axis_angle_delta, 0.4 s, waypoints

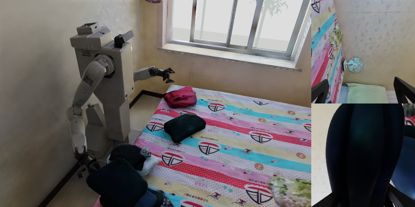R 260 -690 221, 92 -39 -2, -1 1 -100, 45. L 415 321 404, 97 -26 1, -1 0 100, 84. Camera 889 -1452 1375, -28 78 -56, 94 34 0

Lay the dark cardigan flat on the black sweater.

right position: 1.7 4.9 2.7; rotation: 0.00 -0.20 0.98 2.4; gripper: 0.0
left position: 0.0 0.0 0.0; rotation: 0.96 0.01 -0.26 0.1; gripper: 8.4
